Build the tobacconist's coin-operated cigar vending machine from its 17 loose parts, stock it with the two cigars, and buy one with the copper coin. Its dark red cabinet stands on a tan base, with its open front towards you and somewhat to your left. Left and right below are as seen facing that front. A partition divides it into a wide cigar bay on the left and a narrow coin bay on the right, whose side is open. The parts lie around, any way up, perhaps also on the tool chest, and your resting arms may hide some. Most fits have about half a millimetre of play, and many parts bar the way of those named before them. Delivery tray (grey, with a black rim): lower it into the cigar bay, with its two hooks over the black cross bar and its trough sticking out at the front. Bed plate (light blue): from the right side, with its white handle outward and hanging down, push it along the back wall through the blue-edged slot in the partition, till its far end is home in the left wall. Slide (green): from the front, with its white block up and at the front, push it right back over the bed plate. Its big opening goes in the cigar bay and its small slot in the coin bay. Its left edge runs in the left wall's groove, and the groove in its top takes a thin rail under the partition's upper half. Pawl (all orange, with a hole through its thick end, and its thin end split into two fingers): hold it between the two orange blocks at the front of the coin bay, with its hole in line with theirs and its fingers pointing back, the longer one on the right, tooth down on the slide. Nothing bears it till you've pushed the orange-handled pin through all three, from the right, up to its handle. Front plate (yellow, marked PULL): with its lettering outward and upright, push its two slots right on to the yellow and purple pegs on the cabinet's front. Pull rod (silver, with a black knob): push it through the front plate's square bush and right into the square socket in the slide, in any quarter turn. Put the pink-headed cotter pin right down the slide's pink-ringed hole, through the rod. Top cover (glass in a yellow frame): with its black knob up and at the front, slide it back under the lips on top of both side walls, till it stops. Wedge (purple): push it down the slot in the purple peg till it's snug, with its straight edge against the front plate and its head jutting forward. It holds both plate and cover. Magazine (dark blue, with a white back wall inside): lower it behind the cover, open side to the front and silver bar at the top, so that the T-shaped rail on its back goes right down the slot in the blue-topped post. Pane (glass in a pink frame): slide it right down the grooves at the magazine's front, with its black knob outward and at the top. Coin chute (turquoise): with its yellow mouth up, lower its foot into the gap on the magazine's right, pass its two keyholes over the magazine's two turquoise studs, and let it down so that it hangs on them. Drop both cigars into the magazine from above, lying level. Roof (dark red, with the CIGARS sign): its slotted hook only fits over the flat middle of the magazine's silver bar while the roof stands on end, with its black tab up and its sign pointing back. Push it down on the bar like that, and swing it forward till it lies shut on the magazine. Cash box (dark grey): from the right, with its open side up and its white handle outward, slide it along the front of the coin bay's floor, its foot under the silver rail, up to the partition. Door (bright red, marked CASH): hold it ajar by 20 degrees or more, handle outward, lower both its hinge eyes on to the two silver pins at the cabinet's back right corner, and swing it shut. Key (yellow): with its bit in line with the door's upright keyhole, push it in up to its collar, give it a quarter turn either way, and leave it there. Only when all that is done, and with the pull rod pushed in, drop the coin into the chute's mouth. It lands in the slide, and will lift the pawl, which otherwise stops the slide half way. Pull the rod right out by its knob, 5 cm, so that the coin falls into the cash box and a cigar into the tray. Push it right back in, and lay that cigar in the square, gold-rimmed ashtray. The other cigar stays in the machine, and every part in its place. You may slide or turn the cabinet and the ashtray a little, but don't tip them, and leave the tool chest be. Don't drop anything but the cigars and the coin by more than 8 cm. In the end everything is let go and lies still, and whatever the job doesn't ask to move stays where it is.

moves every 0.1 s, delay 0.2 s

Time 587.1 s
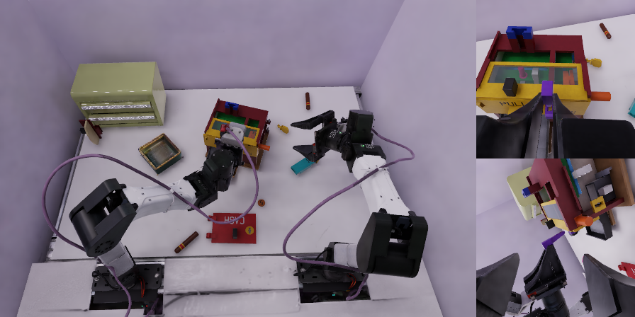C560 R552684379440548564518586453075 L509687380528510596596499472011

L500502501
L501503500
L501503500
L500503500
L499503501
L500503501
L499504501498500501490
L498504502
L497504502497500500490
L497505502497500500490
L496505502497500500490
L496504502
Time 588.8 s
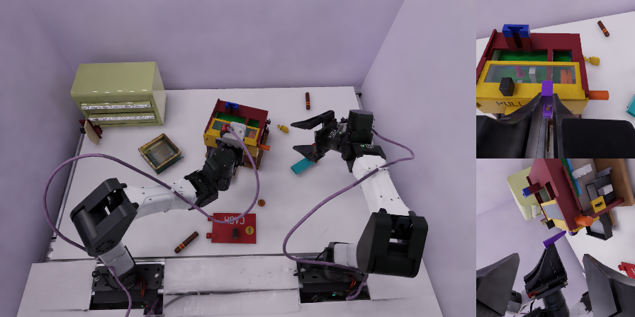C560 R552684379440548564518586453075 L510688381529512595596499471011

hold
hold
L500497499
L499497499
L499497500
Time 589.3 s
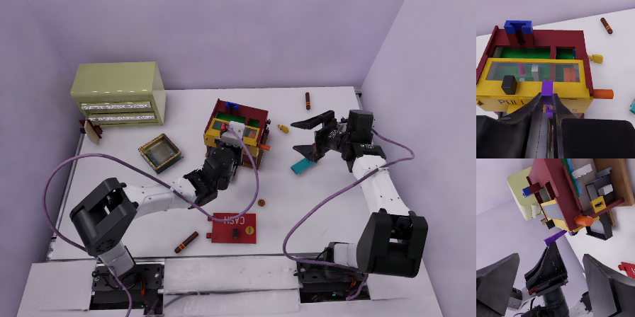C560 R552684379440548564518586453075 L509689381528513595596499472011

L499497500
L499497499
L500497499
L499497500
L500497499
L502497497
L502498498
L502500498
L502501498500501500490
L503502498
L504502498
L504503498
L505504497
L505504497
L505505497
L505505498
L502505499
L500504500
L498505501
L496504501
L496505501
L497504500
L500504498
L502505497
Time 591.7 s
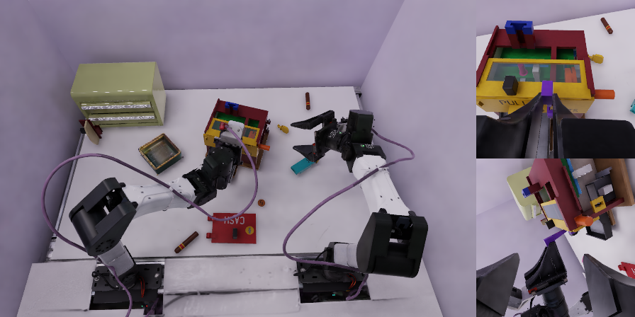C560 R552684379440548564518586453075 L508690381528514595596499472011

L502506497
L503507497
L503509497
L504511496
L504512496
L504512496
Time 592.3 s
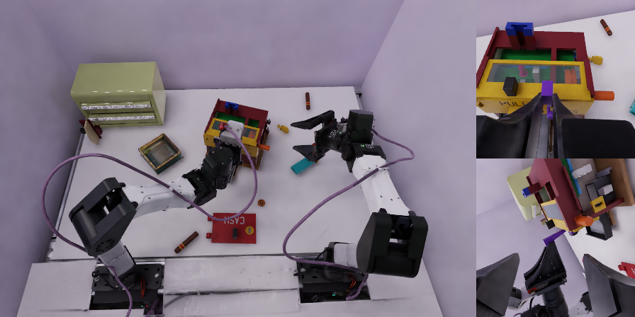C560 R552684379440548564518586453075 L508689382529512595596498471011

L503513497
L503513497
L503513497
L503513497
L503513497
L503511498
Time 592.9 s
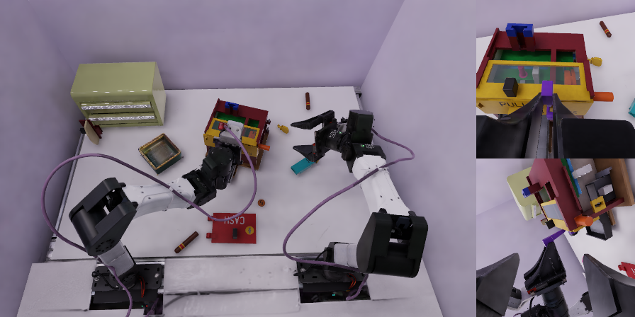C560 R552684379440548564518586453075 L508689382529512595596497471011

L503508498
L501506499
L499504499
hold
hold
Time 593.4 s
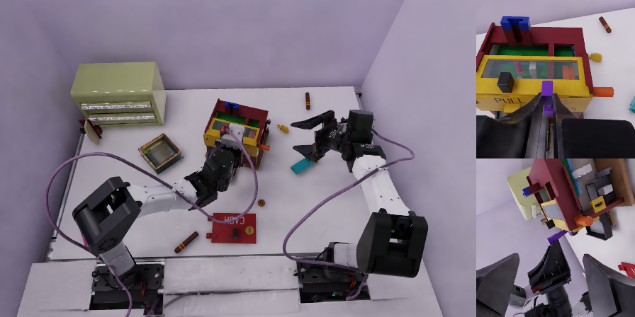C560 R552684379440548564518586453075 L509692381529513595596498471011

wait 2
L499502502
L499506503
L499509504
L500512504
L500512504
L500512504500499500490
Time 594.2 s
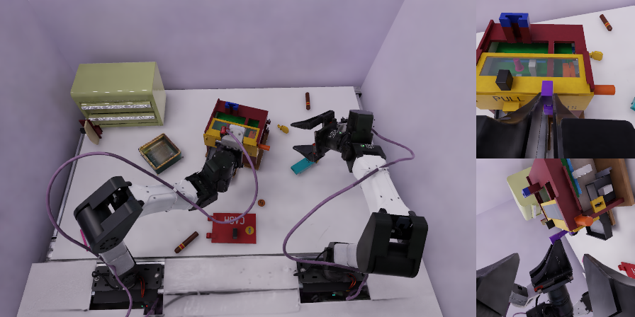C560 R552684379440548564518586453075 L509694381529513595596499471011

L500509504
L500507503
L499505502
L498504502
L498505502
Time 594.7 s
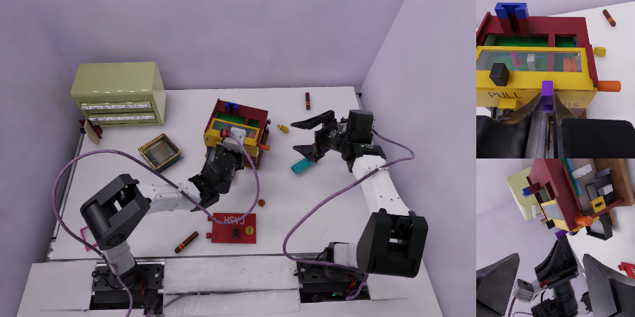C560 R552684379440548564518586453075 L510697382528514595596499472011

L498507502
L498508502
L498509501
L498509501
L498509501
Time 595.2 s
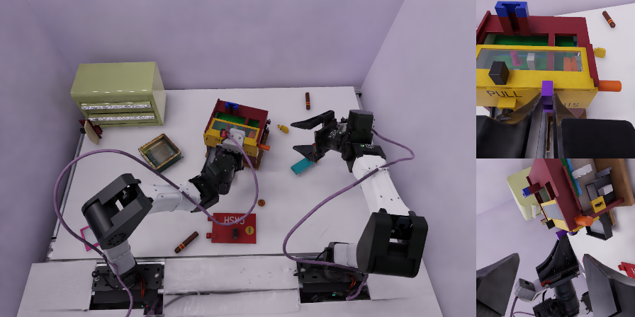C560 R552684379440548564518586453075 L510698382528512595596498472011

L498508501
L498508501
L498507501
L498507501
L498507501
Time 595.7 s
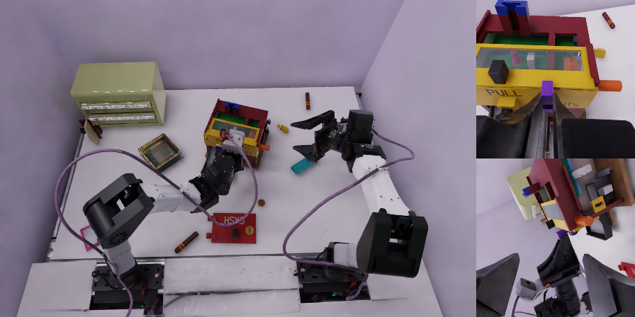C560 R552684379440548564518586453075 L509698382528512595596498472011

L499507501
L499506500
L500506500
L500506500
L500506500
L500506500
L499506500
L499506500
L499506500
L499506500
L499506500
L499503500
L500499501
L500500501499500501520
L500500501499500501520
L500500501499500501519
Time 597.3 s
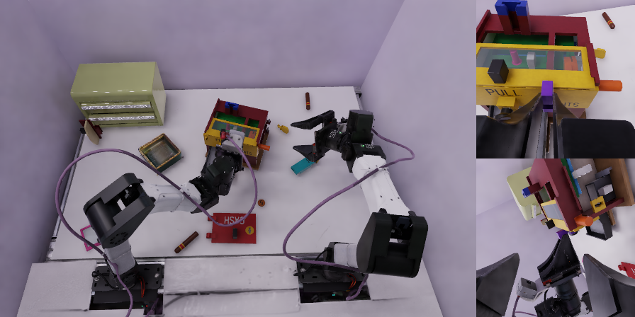C560 R552684379440548564518586453075 L509699382528512595596498472011

L500491501
L501483502502500496500
L501481502503500496500
L501480502503500495500
L501480502503500495500
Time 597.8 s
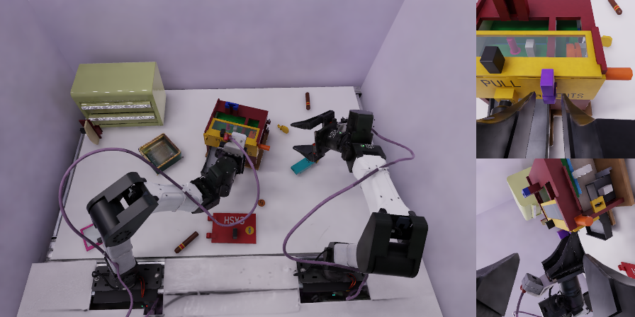C560 R552684379440548564518586453075 L509704381527517595596502472030

L501481502503500496500
L501484502503500496500
L501490503
L501496502
L501498502
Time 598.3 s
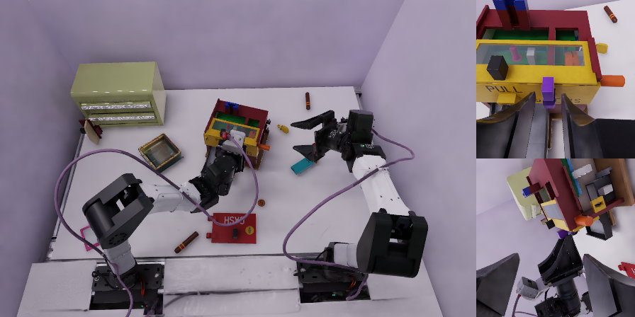C560 R552684379440548564518586453075 L509700381528514595596499472030

L501499501
hold
hold
L501502500
L500503500
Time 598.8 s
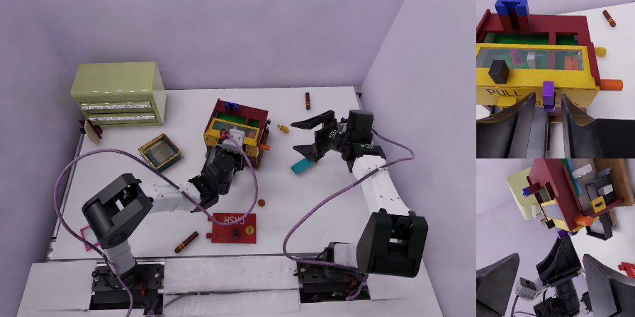C560 R552684379440548564518586453075 L509698382528513595596498472030

L500503500
L500504500
L500504500
R503505497501496496460 L497501485499501502500
R506510495502492492460 L494498471500501503500
R506511494502491491467 L494498468500502503500
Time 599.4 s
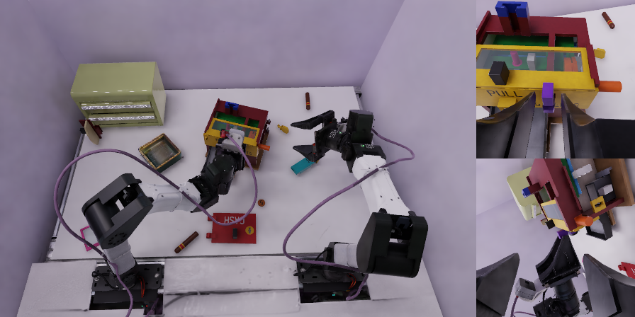C560 R552684379440548564519586453064 L509698382528512595596498472030

R511512495503487488494 L491494465503506507500
R514511495504484486500 L490492469506508512500
R517511496506481483500 L484496476509510518540
R519514495506480482500 L487495480511513521540
R518516492506479482500 L490494484513516522540
